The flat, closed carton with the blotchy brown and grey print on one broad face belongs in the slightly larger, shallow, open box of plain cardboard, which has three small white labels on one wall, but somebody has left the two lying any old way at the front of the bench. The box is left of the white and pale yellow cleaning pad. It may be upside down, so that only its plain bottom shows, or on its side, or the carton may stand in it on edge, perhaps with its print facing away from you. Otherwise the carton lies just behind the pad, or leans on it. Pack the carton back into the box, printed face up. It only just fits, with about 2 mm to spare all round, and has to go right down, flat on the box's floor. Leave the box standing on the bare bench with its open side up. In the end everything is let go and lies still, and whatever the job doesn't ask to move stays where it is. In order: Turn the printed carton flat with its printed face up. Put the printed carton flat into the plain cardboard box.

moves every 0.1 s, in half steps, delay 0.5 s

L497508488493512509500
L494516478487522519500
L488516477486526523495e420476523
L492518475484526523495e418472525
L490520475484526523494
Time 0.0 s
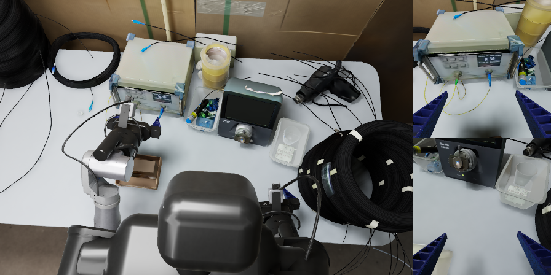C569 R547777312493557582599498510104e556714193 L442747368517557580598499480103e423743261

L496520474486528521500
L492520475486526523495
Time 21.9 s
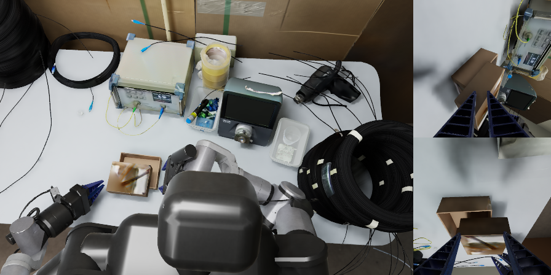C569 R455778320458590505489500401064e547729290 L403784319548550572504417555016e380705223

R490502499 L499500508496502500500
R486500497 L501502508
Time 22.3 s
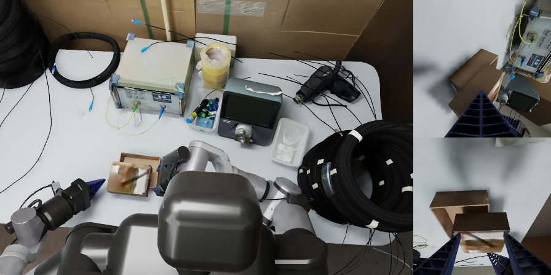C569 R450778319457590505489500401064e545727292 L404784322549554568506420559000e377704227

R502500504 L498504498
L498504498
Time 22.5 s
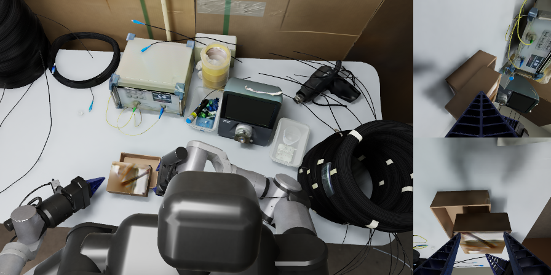C569 R450778319458591505489500401064e545726294 L404783323550554568506420560000e376703228

L498504498
hold
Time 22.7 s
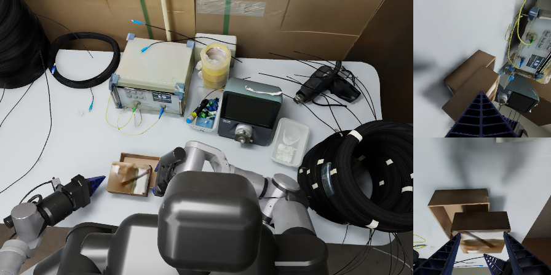C569 R448778319457590505489500401064e544725295 L404783324550555567506421560000e376703229

hold
hold
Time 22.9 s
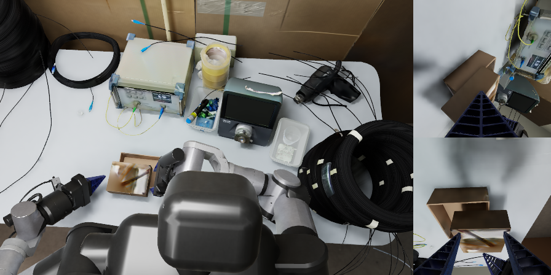C569 R448778319458590505489500401064e544724296 L404783325551555566506421561000e375703230

hold
R492528505 L504504502
R483556509498498500500 L508506501498498502500
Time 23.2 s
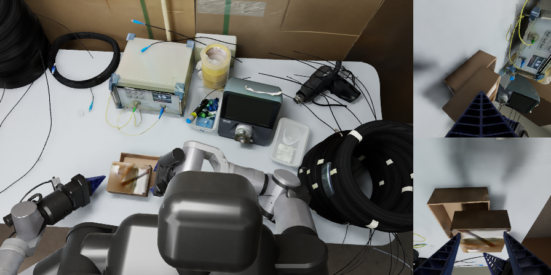C569 R448778319458590505489500401064e544724296 L404784324550555566506421561000e375703230

R480546504 L516506501
R482520501 L522504496
R482502501e493482517 L518502495
R486500503e498478522 L514500497
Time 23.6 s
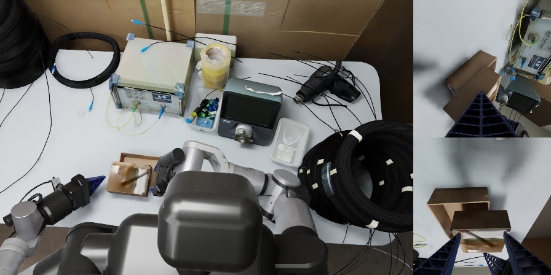C569 R448779319457590505489501401064e544724296 L404784324550556566507421561000e375703230

R492502505 L512500497
R490502501 L514498495
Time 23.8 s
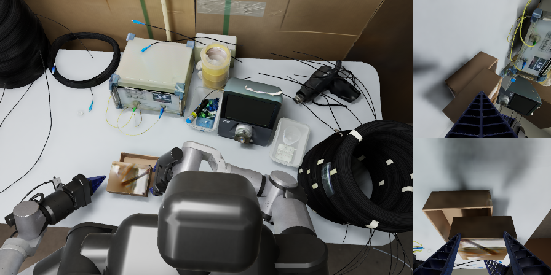C569 R446784320458590504490500401064e542724296 L405785325549556566507422562000e375703230

R488492499 L514494495
R488482499e501480518 L516488495
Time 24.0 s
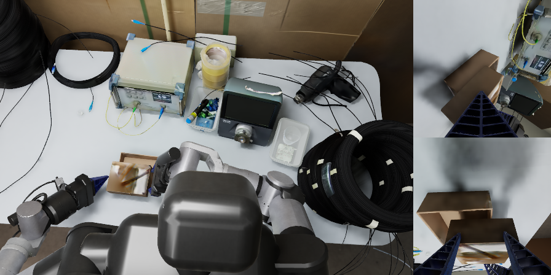C569 R444785320457590503490499401064e540724296 L407785325549557566507422562000e375702230

R486472501498500506500e508476521 L516478495498504500500
R486466503497500510500 L516472497496504502500
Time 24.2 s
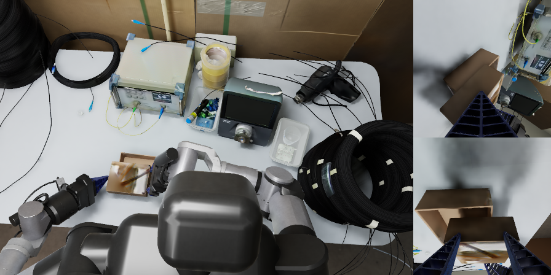C569 R443785321458591504490499401064e540722298 L407785325549557566507422562000e375702229

R491470511497500510500 L522476504496504502500
R495474518499500508500 L527484514496504500500
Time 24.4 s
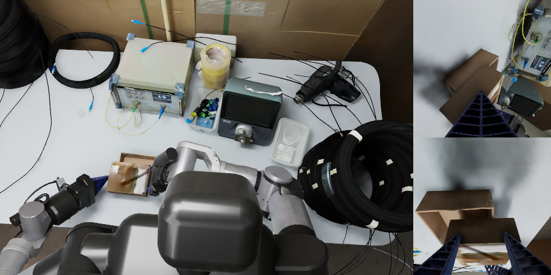C569 R443786321459591504490499401064e540721298 L408785325548557567507422562000e375702229

R500482526 L532490520
R500488528e507478517 L534494523
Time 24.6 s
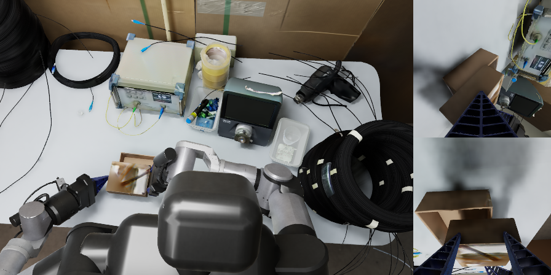C569 R444785320459591503489498401064e540720300 L408784325547558567507422562000e375700229

R500490526e508476519 L532496520
R495490516 L527496508
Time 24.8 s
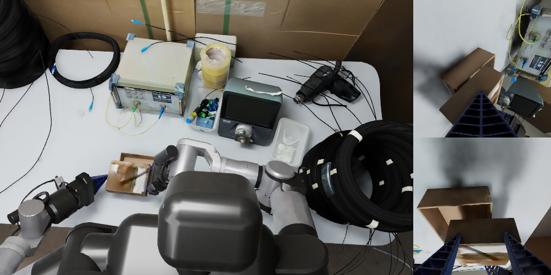C569 R444783321457590502489497401064e541718301 L408781325546559566509423563000e373697230

R493490513 L524496504
R493490513 L525498506
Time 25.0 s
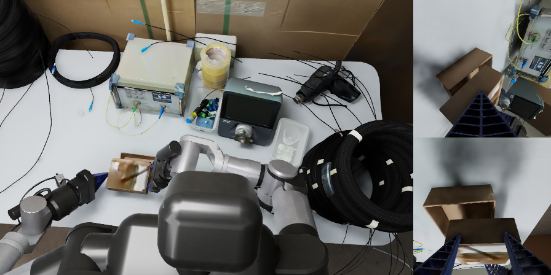C569 R445782323456590501489496401064e542718302 L409780327546561565509424565000e371695233

R493488515 L525496508
R491488513 L523496506
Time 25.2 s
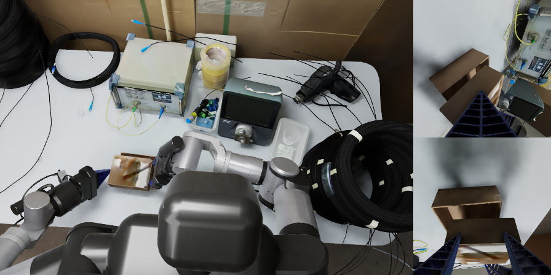C569 R446781326456590501489495401064e543716303 L410780330546561565510424564000e370695235

R491488511e501484512 L522498504
R491488511e503482512 L522498504
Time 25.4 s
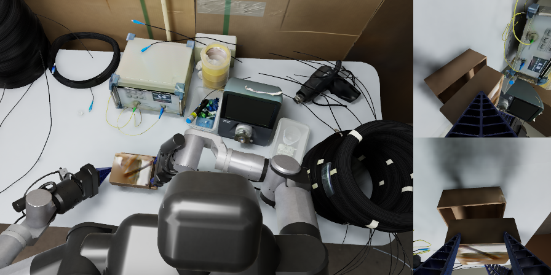C569 R447781327456590501489496401064e544715304 L411780332546561565510424564000e370695237

R491490511 L522498504
R487490507 L520498498
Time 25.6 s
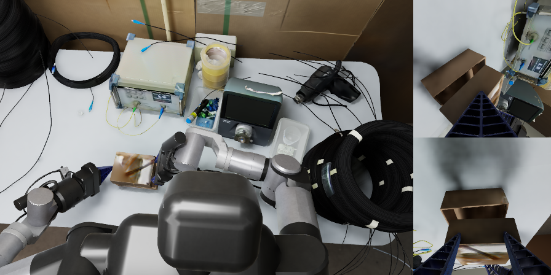C569 R448782328457590501489496401064e544714305 L412780333546561565510424564000e370695238

R486490501 L518498495
R484488499 L515498493
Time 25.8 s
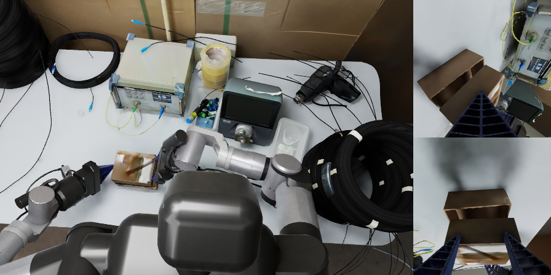C569 R448781329457590501489496401064e544714305 L412780334546561565510424564000e369695239

R484488499 L515498493
R484488499 L515498493
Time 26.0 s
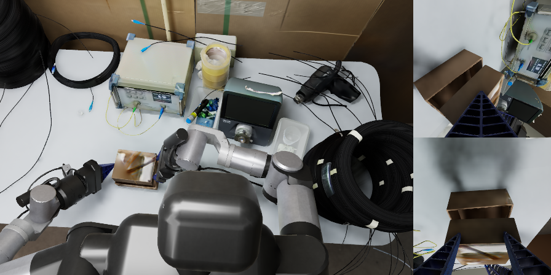C569 R449781331457590501489496401064e545712306 L413780335546561565510424564000e369695240

R484488499 L515498493
R484488499 L515498493
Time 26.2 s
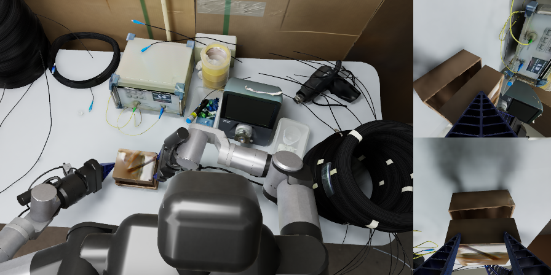C569 R449782331457590501489496401064e545712306 L413780336546561565510424564000e369695241

R484488499 L515498493
R484488499 L515498493
R484488499 L515498493
R484488499 L515498493
R484488499 L515498493
R484488499 L515498493
R484496499495500512500 L515500493492504505500
R482506497488500521500 L515500491485504511500
R488514499491500515500 L522504494491506507500
R488514499496500506500 L522514494
R488504503 L522514496
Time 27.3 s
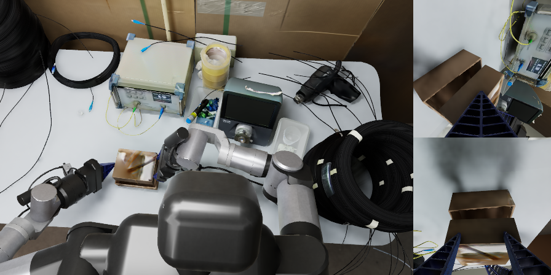C569 R449782331457590501489496401064e545712306 L413780336546561565510424564000e369695241

R492496505 L524506498
R490494503504500504500 L522504496504502494500
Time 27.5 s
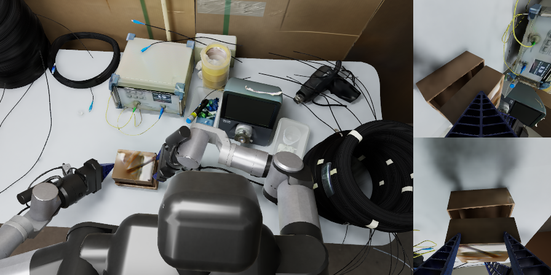C569 R449782331453588498490493401064e546713306 L413781335543565563512427567000e368692244

R484496499508500499500 L518510495505502492500
R482498495508500499500e493486511 L513516489505502490500
